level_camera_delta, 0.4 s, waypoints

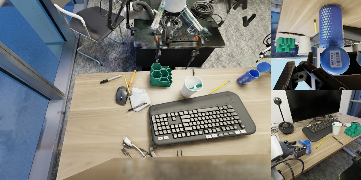R 684 538 404, -79 44 -43, 49 1 -87, 80. Camera 651, 0 90 44, 100 -1 0

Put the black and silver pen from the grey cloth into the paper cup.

R470440500513501475488
